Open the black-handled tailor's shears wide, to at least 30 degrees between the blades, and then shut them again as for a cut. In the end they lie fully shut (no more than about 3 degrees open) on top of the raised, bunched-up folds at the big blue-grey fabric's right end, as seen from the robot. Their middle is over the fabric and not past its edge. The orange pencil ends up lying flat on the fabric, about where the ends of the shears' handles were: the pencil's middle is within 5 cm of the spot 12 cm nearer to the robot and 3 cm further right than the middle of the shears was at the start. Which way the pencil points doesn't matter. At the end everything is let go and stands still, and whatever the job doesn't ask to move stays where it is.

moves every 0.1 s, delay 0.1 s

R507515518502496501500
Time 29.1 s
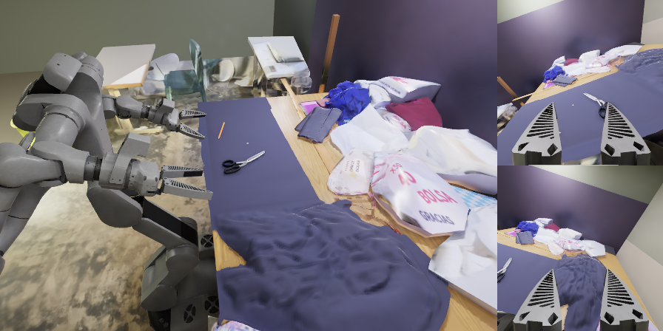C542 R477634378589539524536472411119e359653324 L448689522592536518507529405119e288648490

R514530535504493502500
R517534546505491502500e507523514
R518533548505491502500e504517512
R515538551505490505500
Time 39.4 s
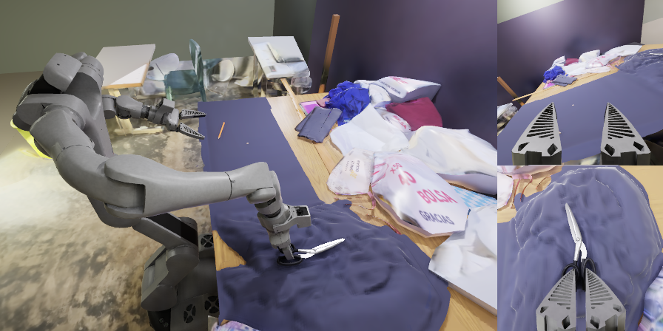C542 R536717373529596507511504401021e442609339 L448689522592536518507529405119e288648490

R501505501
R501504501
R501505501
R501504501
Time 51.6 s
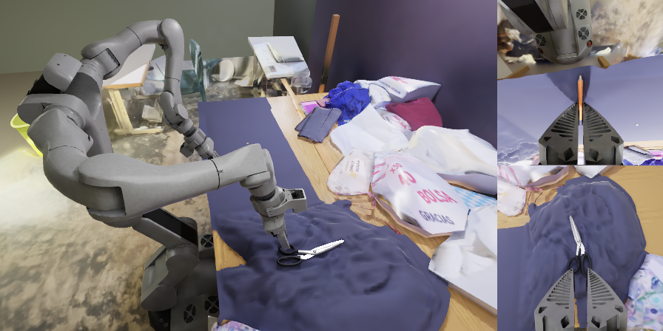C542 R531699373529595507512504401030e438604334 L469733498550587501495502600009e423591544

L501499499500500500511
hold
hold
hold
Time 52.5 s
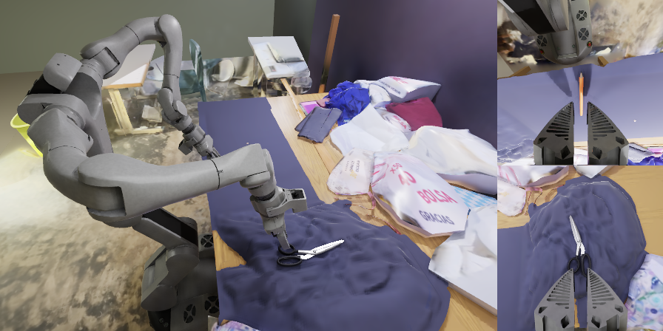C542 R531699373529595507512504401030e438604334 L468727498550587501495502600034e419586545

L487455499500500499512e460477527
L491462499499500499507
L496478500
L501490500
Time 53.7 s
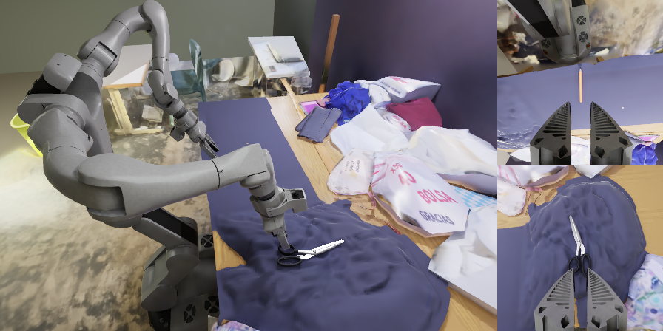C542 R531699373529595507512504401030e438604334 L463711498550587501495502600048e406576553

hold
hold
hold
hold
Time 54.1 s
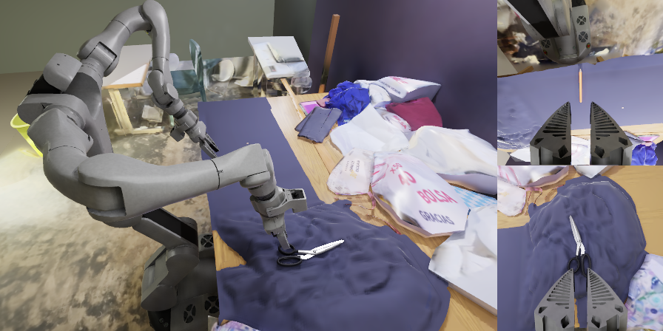C542 R531699373529595507512504401030e438604334 L463711498550587501495502600048e406576553

hold
hold
hold
hold
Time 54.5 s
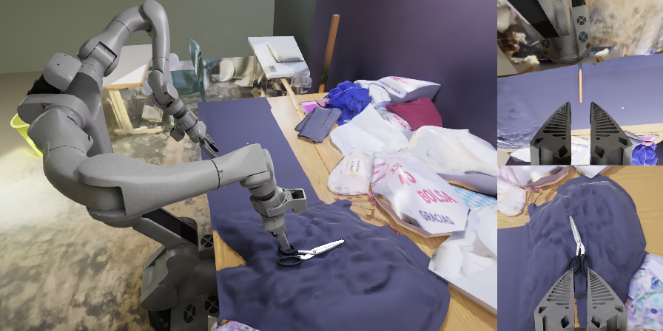C542 R531699373529595507512504401030e438604334 L463711498550587501495502600048e406576553

done
